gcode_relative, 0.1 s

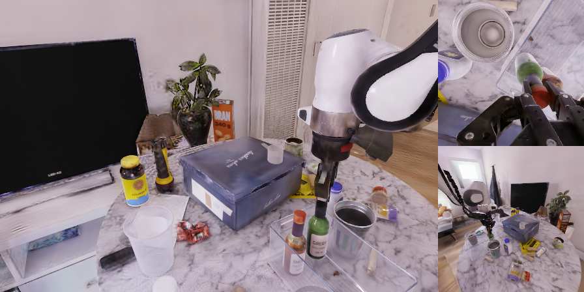R 458 95 192, -3 1 -100, -26 96 1, 26. Camera 267 592 577, 65 -61 -45, -70 -71 -3

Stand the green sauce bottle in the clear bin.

G91 G1 X-0.1 Y0.0 Z-2.7 A0.0 B0.0 C0.0 S0.2
